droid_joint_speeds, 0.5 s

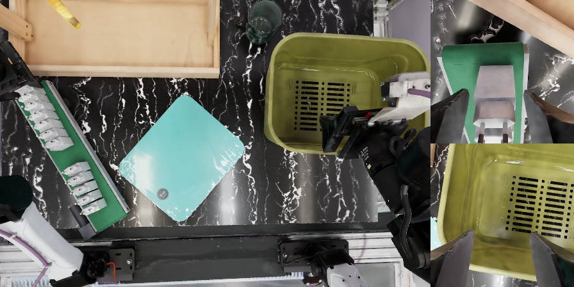R joints 9 77 79 -42 4 3, 363 -254 282, 78 6 -62, 8 -100 0, 57. L joints 17 146 145 -78 -3 -10, 474 454 88, 16 10 -98, 46 -89 -1, 56. Camera 313 0 741, 1 -4 -100, -2 -100 4

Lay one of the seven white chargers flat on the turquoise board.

[0.00, 0.00, 0.00, 0.00, 0.00, 0.00, 0.36, 0.00, 0.00, 0.00, 0.00, -0.01, 0.01, 0.69]
